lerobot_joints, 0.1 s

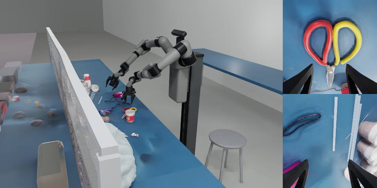R joints -52 70 -71 -103 8 44 -20, 449 -404 126, 42 -27 -87, 81 -32 49, 59. L joints -57 -6 -91 -85 -24 55 -72, 356 -136 74, 9 13 -99, -81 58 0, 49. Camera 938 1687 843, -33 -88 -34, -93 36 0
{"right_j1.pos": -52.1, "right_j2.pos": 69.9, "right_j3.pos": -70.7, "right_j4.pos": -102.9, "right_j5.pos": 7.6, "right_j6.pos": 44.2, "right_j7.pos": -19.8, "right_grip.pos": 66, "left_j1.pos": -57.3, "left_j2.pos": -5.6, "left_j3.pos": -90.9, "left_j4.pos": -84.9, "left_j5.pos": -23.8, "left_j6.pos": 55.3, "left_j7.pos": -71.7, "left_grip.pos": 54}

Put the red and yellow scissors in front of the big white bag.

{"right_j1.pos": -52.1, "right_j2.pos": 69.9, "right_j3.pos": -70.7, "right_j4.pos": -102.9, "right_j5.pos": 7.6, "right_j6.pos": 44.2, "right_j7.pos": -19.8, "right_grip.pos": 67, "left_j1.pos": -57.2, "left_j2.pos": -5.5, "left_j3.pos": -91.2, "left_j4.pos": -85.0, "left_j5.pos": -24.0, "left_j6.pos": 55.2, "left_j7.pos": -71.4, "left_grip.pos": 56}
